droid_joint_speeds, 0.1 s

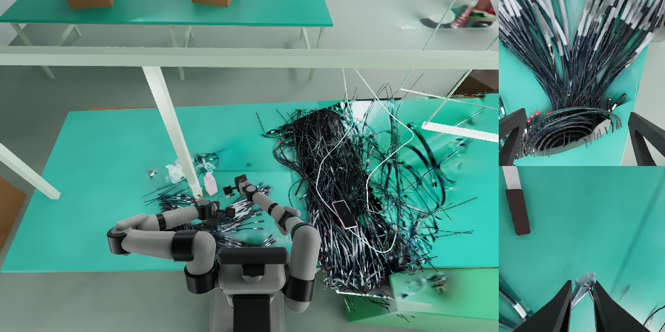R joints -30 -1 -50 -53 -55 17 -34, 584 38 49, 53 20 -83, 76 32 56, 18. L joints -53 72 -76 -142 -6 57 -58, 290 162 212, -4 -3 -100, -100 4 4, 89. Camera -189 27 1374, 56 -3 -83, -2 -100 2

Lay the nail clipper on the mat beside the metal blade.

[0.05, -0.31, 0.38, 0.57, -0.37, -0.26, 0.20, 0.85, 0.00, 0.00, 0.00, 0.00, 0.00, 0.00, 0.00, 0.01]
